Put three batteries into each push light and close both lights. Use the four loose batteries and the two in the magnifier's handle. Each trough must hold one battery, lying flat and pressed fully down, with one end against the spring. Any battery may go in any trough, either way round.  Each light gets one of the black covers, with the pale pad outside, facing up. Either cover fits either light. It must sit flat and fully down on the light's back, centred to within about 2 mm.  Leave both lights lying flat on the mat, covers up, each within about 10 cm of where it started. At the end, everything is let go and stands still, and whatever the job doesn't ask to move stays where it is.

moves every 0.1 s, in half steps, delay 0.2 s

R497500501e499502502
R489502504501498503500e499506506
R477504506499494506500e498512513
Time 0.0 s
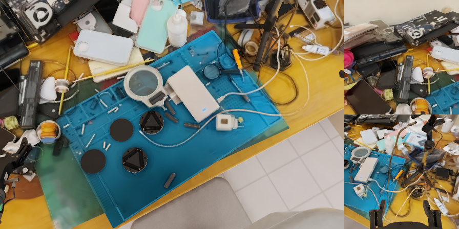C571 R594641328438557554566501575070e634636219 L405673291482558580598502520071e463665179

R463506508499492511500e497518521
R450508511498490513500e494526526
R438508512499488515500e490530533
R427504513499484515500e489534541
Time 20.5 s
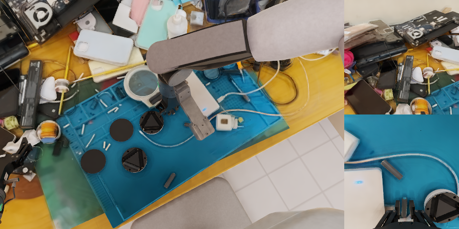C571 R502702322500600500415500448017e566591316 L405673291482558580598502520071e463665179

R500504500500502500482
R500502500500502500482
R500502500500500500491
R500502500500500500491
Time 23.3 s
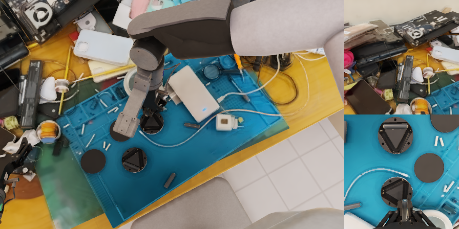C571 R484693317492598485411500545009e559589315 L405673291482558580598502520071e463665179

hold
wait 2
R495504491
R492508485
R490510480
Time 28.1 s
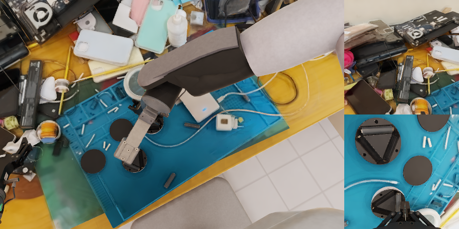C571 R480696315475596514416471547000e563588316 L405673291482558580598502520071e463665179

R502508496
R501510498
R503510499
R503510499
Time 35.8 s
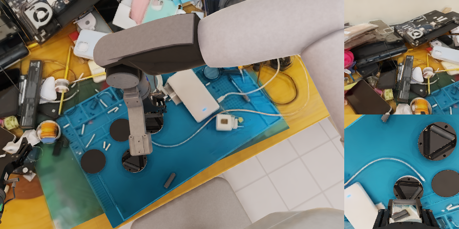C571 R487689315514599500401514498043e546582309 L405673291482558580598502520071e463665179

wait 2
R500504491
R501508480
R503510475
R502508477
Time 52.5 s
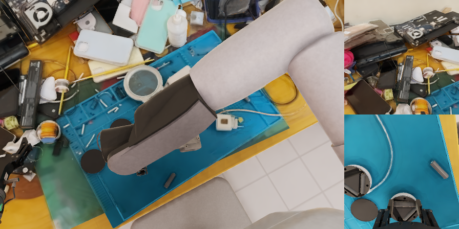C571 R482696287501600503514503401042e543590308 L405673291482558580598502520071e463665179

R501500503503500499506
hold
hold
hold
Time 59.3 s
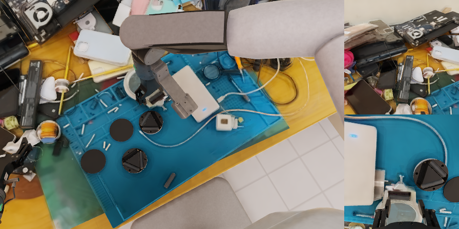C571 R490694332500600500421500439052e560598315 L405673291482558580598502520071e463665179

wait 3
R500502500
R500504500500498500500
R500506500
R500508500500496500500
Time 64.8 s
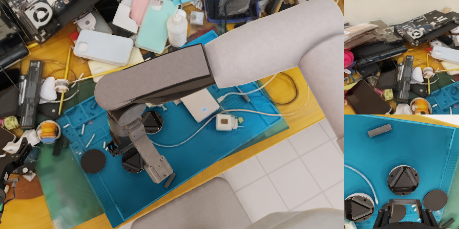C571 R472691292489599491420486442042e551597313 L405673291482558580598502520071e463665179

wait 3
R504506495
R507510490
R510514489
R509512491
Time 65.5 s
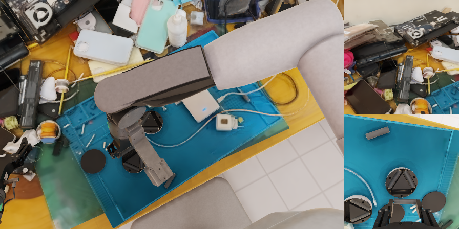C571 R472692291489599491420486442042e551597313 L405673291482558580598502520071e463665179

R508510493
R504510495
R503512499
R503512499
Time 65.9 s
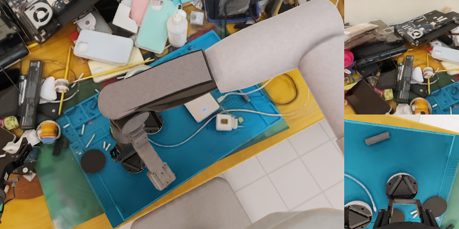C571 R473694289489599491420486442042e552598313 L405673291482558580598502520071e463665179

R502512501
R502508501
R504504502
R505502503
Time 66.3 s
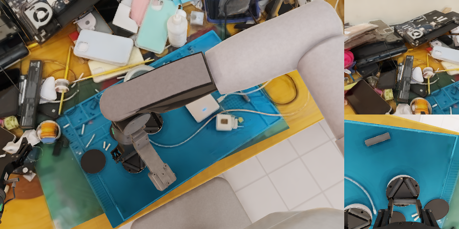C571 R473696290489599491420486442042e552599313 L405673291482558580598502520071e463665179

R507502504
R504504502506500492500
R502504501511500486500
R496504498513500482500
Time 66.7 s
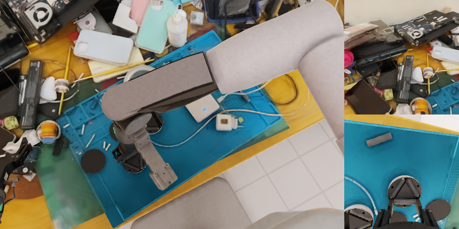C571 R474696290491599492419488442042e550599312 L405673291482558580598502520071e463665179

R498504499511500486500
R496502498505498494514
R497500501501498498507e491490496
R501500503e496490498
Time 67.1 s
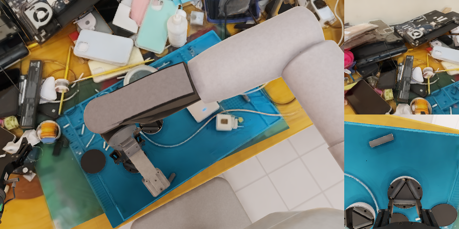C571 R474697289500600499419500441045e544598309 L405673291482558580598502520071e463665179

hold
hold
hold
hold
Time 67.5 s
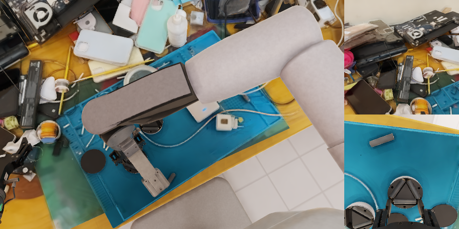C571 R474697290501600499419500441050e544597309 L405673291482558580598502520071e463665179

R494496504513500511500
R488492507528500520500
R496492500518500513500
R503498495
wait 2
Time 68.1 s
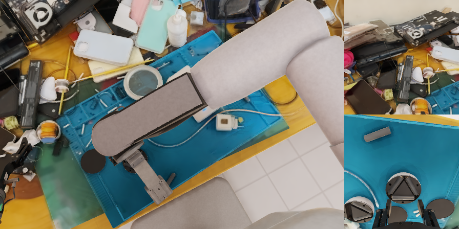C571 R473696291492599511419500442050e545595309 L405673291482558580598502520071e463665179

hold
R502500501510500507460
R503498499518500513460
R507498495522498515471
R506498496523498516491
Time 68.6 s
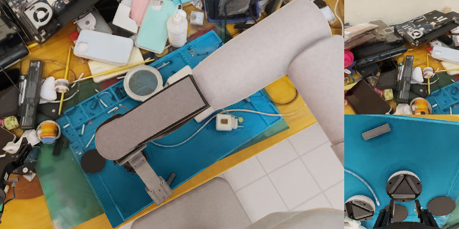C571 R472696291487598518418499442018e545594310 L405673291482558580598502520071e463665179

R507502495512498508500
R505506494
R500504500
R500506500
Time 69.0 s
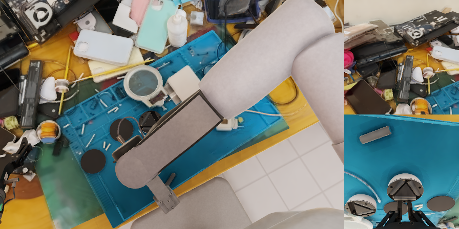C571 R473696291480594527419499441009e545593310 L405673291482558580598502520071e463665179

R501508498
R499508497
R499506497
R498506499
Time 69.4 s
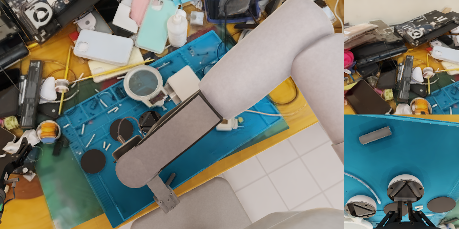C571 R473697291480594527419500442009e545594310 L405673291482558580598502520071e463665179

R500508500
R501510498
R502510496
R501508498
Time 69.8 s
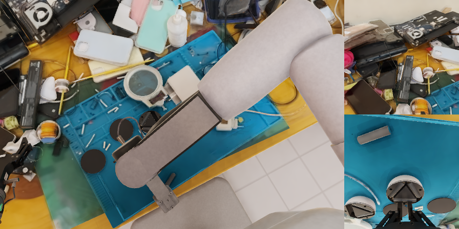C571 R473698291480594527419500442009e545594310 L405673291482558580598502520071e463665179

R501508498
R502510496
R502510496e502516501
R500500500
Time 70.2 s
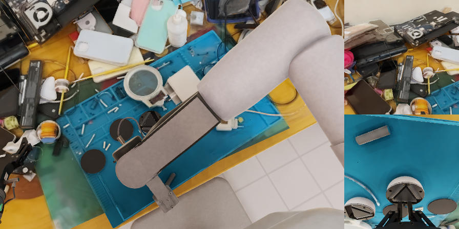C571 R473698291480594527419499442009e545595310 L405673291482558580598502520071e463665179

R500500500500500500500
hold
hold
R502492496487500489500
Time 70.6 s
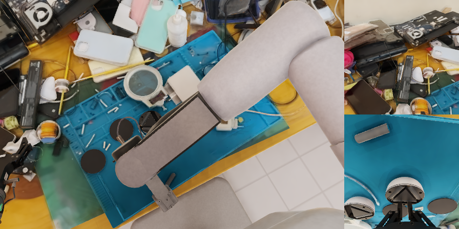C571 R472698292479594528419499442009e545596310 L405673291482558580598502520071e463665179

R504480497474500481500
R495466506470502479540
R487456518471502481540
R486470515485502490530
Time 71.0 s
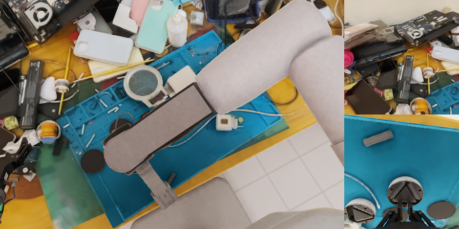C571 R474695290491599513419501441019e545595310 L405673291482558580598502520071e463665179

R488488512496502498510e493488496
R496498498e495490497
hold
hold
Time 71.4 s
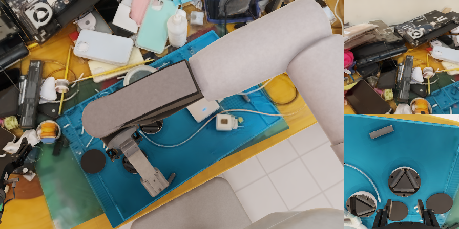C571 R472692292496600505419500442049e545594310 L405673291482558580598502520071e463665179

hold
R510502494500496500500e505496503
R537506474501484498500e518490509
R575510452498470495500e533484514
R604512433495462493500e545480517
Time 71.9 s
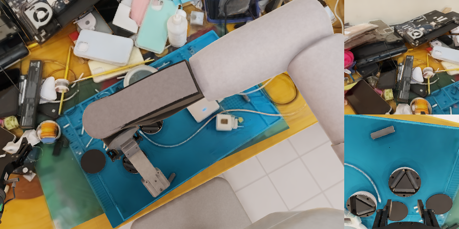C571 R475692290496600506422500438049e547592310 L405673291482558580598502520071e463665179

R614508426493460492500e549480517
R606504429492466494500e542482514
R572500453495478496500e530486508
R534498481499490497500e513494504
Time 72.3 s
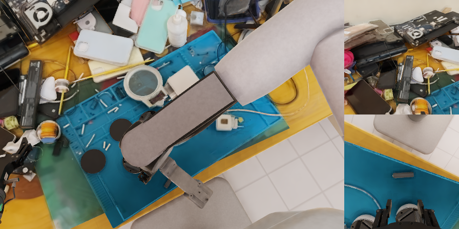C571 R495694276499600501441500420049e553590313 L405673291482558580598502520071e463665179

R508498497
hold
hold
hold
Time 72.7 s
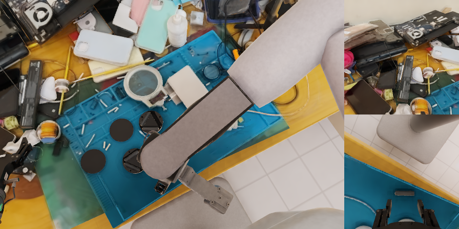C571 R500694274501600500444501417049e555589314 L405673291482558580598502520071e463665179

R501512498
R499524497500496500500
R502524496
R502522496
R502524496
R502524496
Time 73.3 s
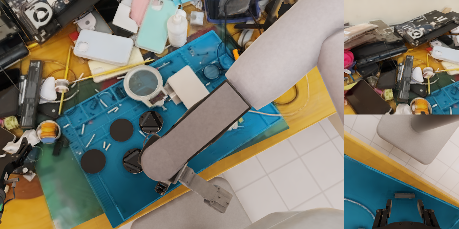C571 R499697274500600501446501416049e555591314 L405673291482558580598502520071e463665179

R502520496
R501514498
R501510498
R500506500498500499495
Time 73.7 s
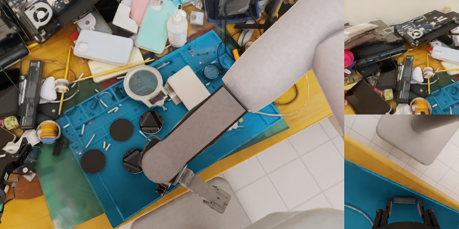C571 R499701274501600500446501416049e554593313 L405673291482558580598502520071e463665179

R501504498498500499495
R501502498500500500494
R501502498500500500494
R501502498500500500494
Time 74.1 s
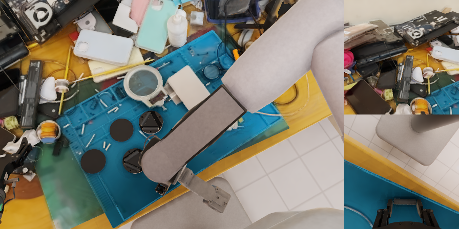C571 R499701274501600500446500416044e554593313 L405673291482558580598502520071e463665179

R501502498500500500494
R501502498500500500495
R500502500500500500495
R500488500500500500507
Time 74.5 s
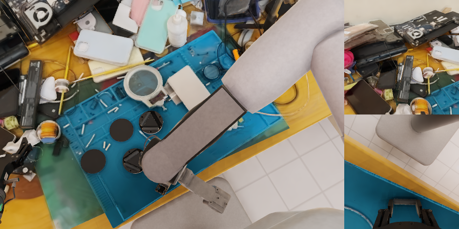C571 R499702274501600500446500416042e554593313 L405673291482558580598502520071e463665179

R501476498
R499452502
R496436505
R493456505
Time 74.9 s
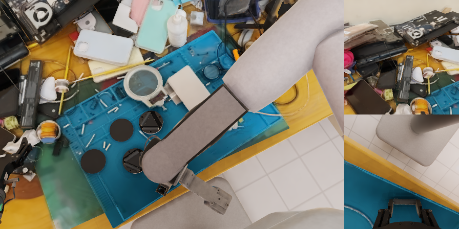C571 R500698273502600499446500416042e554591313 L405673291482558580598502520071e463665179

R495482506
R498496504
R498498504
hold
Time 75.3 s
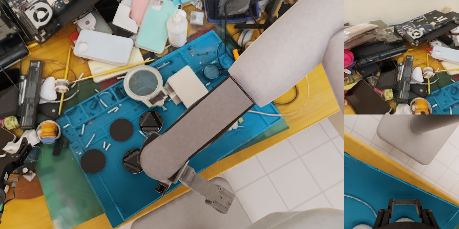C571 R500692273501600500446500416042e556588314 L405673291482558580598502520071e463665179

R498498504
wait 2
R498498499497504501500e502500501
R493500492493516501500e504498502
R485500486488532503500e504498500
R474498485482546505500e508496502
R465496490479558507500e512496503
R454494504480568508500e513494504
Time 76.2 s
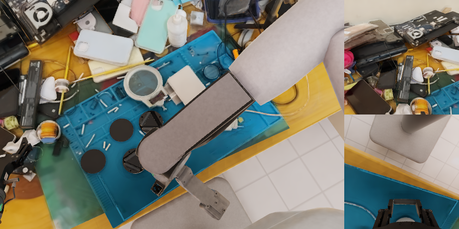C571 R497692270498600491430492429042e557587314 L405673291482558580598502520071e463665179

R446492520482578509500e513494502
R440492540485586508500e514494503
R446494565488590505500e514494503
R455498587494592504500e514492503
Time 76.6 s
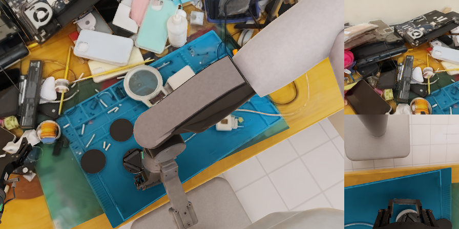C571 R486690272484597482404480479042e559586314 L405673291482558580598502520071e463665179

R471500604499590502500e514492503
R492502612502588496500e516492503
R515504616504582491500e514494503
R531506609508574488500e513494502
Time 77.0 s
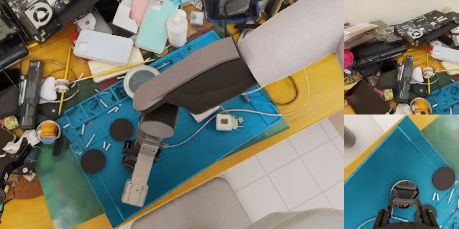C571 R479690291475597493412480542042e562585315 L405673291482558580598502520071e463665179

R545506595509566487500e513496502
R553504579507556486500e511496501
R550502562505544485500e509496500
R541502544503532488500e506498501
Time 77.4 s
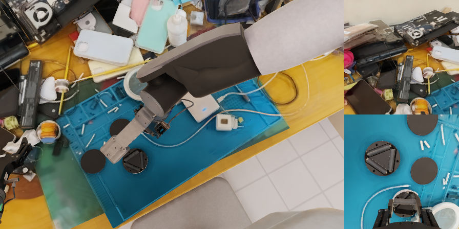C571 R486691308483598507436484575042e564584315 L405673291482558580598502520071e463665179

R523500525504518493500e504498500
R512500512502508496500e502500501
hold
hold
